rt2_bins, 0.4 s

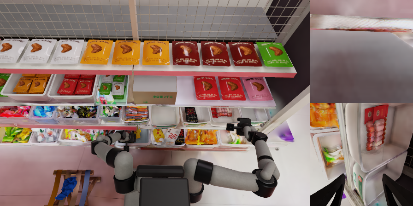R 383 -508 414, 62 0 -79, 79 0 62, 59. L 411 247 45, 27 4 -96, -4 100 3, 89. Camera -156 21 1486, 54 1 -84, 3 -100 1

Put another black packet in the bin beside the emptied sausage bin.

0 128 128 128 128 128 128 84 128 126 125 125 128 129 3
